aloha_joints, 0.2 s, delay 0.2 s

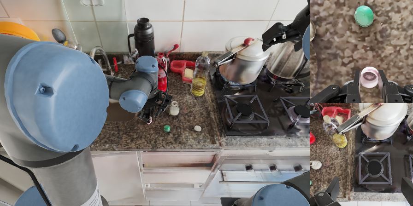R joints -71 -55 -111 -77 83 16, 379 -352 424, 47 2 -88, 1 -100 -2, 87. L joints -108 -103 -123 -44 90 101, 406 39 40, 0 0 -100, -87 50 0, 28. Camera -114 1 758, 65 1 -76, 1 -100 -1
[-1.878, -1.796, -2.151, -0.761, 1.568, 1.770, 0.32, -1.244, -0.958, -1.945, -1.339, 1.444, 0.276, 1.00]

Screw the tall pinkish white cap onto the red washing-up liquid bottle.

[-1.878, -1.775, -2.140, -0.793, 1.568, 1.770, 0.00, -1.244, -0.958, -1.945, -1.339, 1.444, 0.276, 1.00]
